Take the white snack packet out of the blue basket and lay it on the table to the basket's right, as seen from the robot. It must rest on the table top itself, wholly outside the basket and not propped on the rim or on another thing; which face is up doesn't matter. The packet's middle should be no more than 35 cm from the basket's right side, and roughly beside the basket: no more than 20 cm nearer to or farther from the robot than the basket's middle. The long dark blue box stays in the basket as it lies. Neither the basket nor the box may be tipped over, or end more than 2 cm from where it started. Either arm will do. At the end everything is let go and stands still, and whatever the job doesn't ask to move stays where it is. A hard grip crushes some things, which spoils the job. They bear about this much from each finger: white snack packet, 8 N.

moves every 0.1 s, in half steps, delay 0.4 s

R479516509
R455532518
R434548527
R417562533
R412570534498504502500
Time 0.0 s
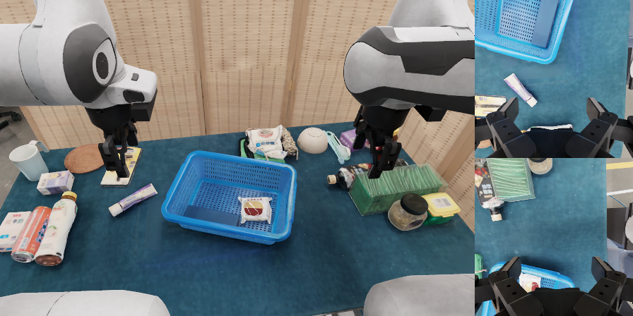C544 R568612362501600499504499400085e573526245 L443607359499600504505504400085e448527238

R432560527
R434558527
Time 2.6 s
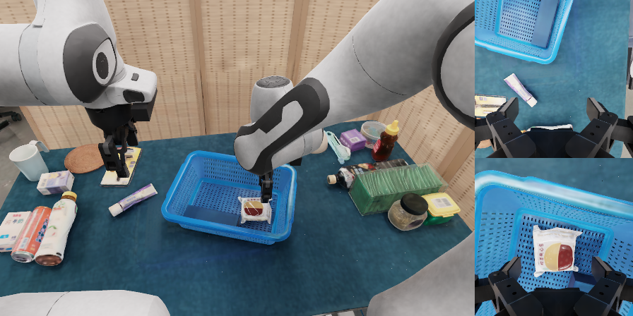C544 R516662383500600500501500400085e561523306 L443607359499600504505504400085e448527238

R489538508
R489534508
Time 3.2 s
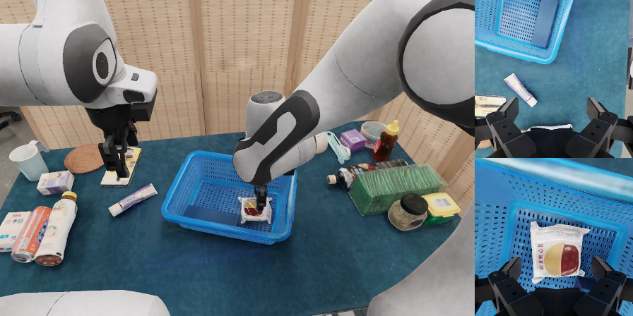C544 R514669383500600499501499400085e560526313 L443607359499600504505504400085e448527238

R493520505
R493516505
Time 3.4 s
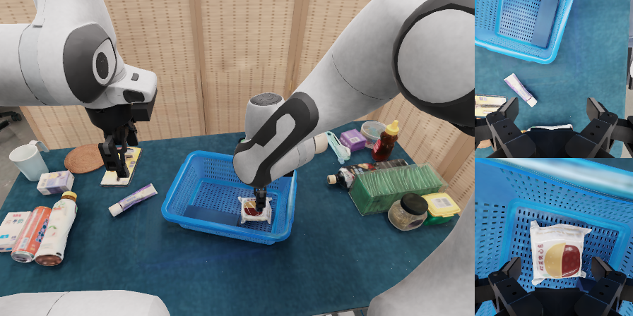C544 R514670384500600499501499400085e559527314 L443607359499600504505504400085e448527238

R493512505
R493512505
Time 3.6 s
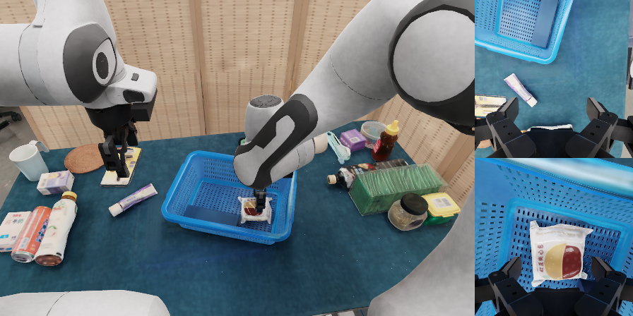C544 R514672384500600499501499400085e559527315 L443607359499600504505504400085e448527238

R493512505
R495512503
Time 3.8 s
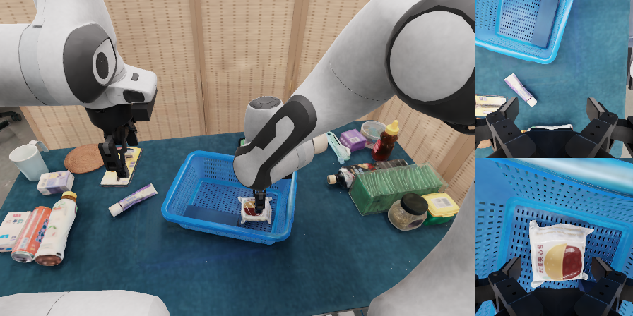C544 R514672384500600499501499400085e559528316 L443607359499600504505504400085e448527238

R497510504
R500506502
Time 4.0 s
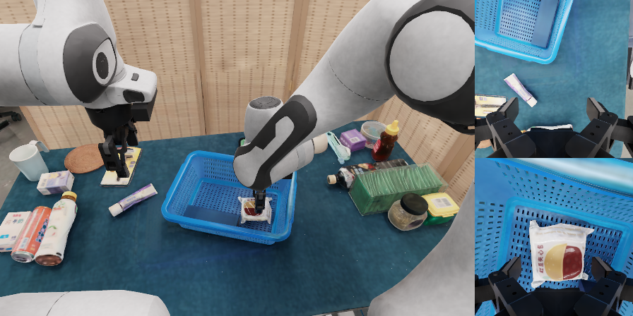C544 R514672384500600499501499400085e559528316 L443607359499600504505504400085e448527238

hold
hold
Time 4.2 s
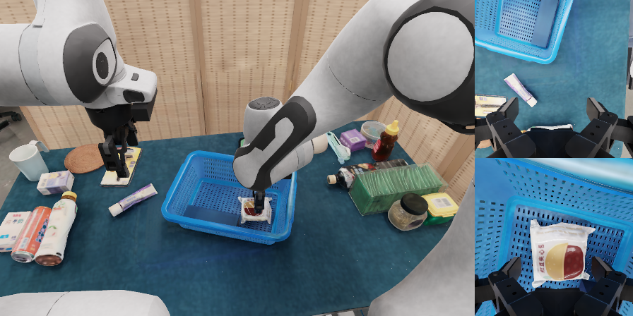C544 R513673384500600500501500400085e559528317 L443607359499600504505504400085e448527238

hold
hold
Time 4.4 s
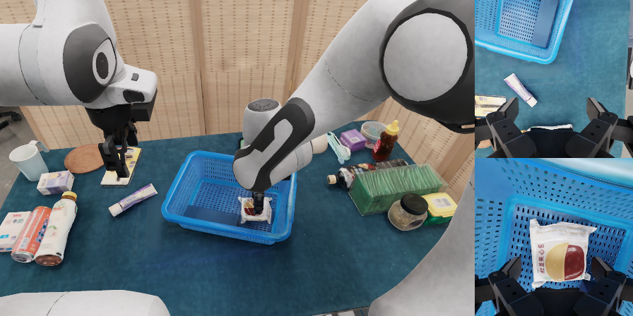C544 R513674384500600500500500400085e558528317 L443607359499600504505504400085e448527238

hold
hold
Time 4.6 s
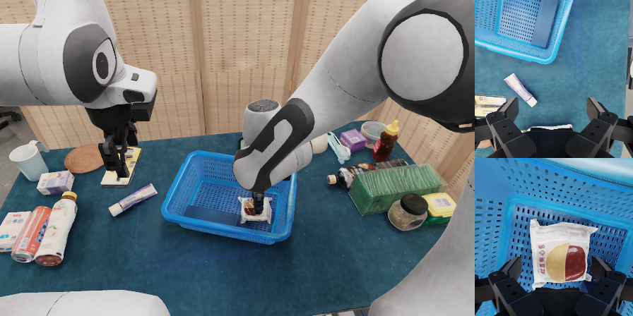C544 R513674384500600500500500400085e558529318 L443607359499600504505504400085e448527238

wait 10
R501502494
R502508488500498500500
R502514488
R501520490
R501524494
R500530498
R500536500
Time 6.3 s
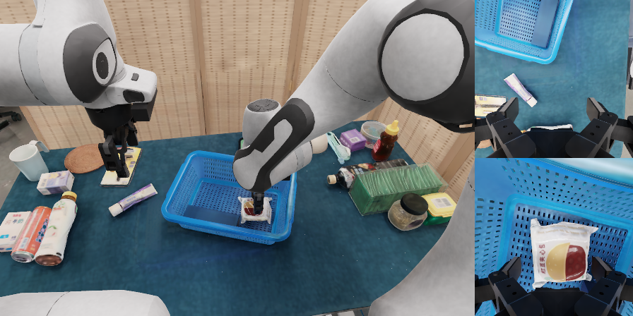C544 R513674384500600500501500400085e558529317 L443607359499600504505504400085e448527238

R500540502
R500538502
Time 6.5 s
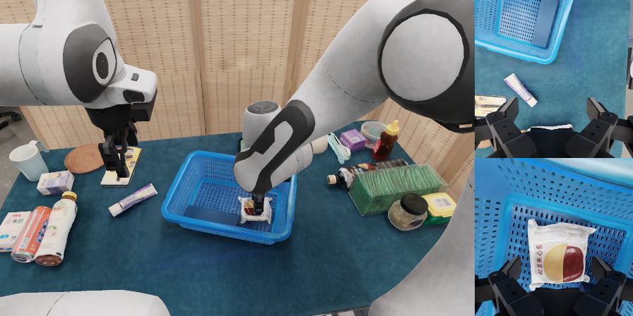C544 R513675383500600500502500400085e558529318 L443607359499600504505504400085e448527238

R500536502
R497534504
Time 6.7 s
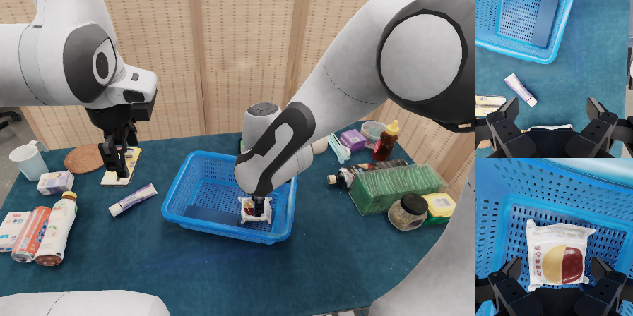C544 R513676383500600500502500400085e558529318 L443607359499600504505504400085e448527238

R497534504
R495532505
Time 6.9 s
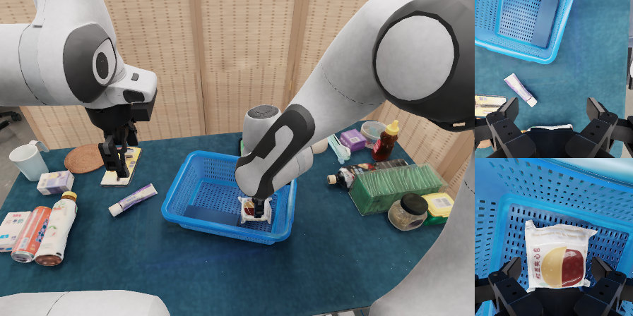C544 R514678383500600500502500400085e558530320 L443607359499600504505504400085e448527238

R495526505
R495520505
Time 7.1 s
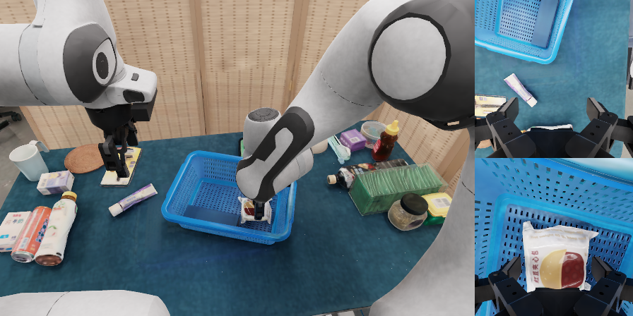C544 R514679383500600500502500400085e557531321 L443607359499600504505504400085e448527238

R497516508
R497514508
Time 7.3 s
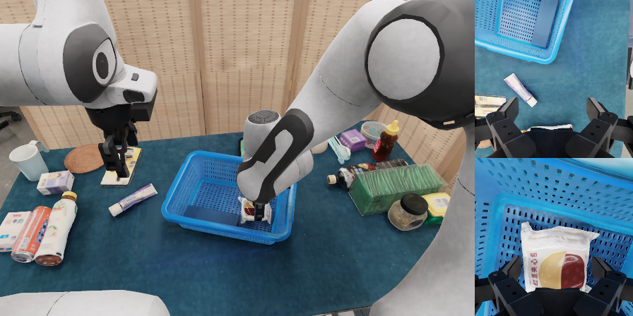C544 R514681382500600500502500400085e557531321 L443607359499600504505504400085e448527238

R497514510
R497514508
